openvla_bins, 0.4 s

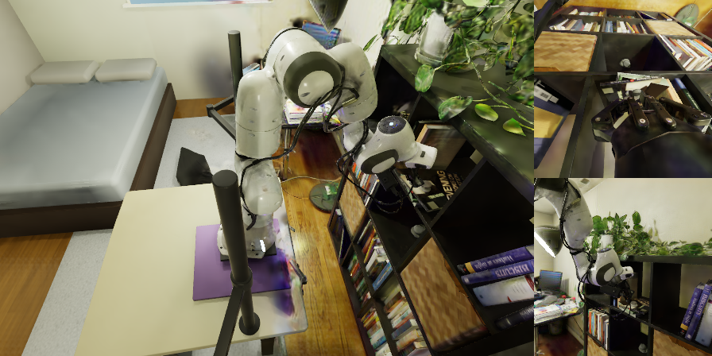R 538 14 952, 56 47 68, -16 -74 65, 20. Camera 1156, 0 -69 -72

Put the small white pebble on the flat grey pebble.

152 126 137 124 122 131 0
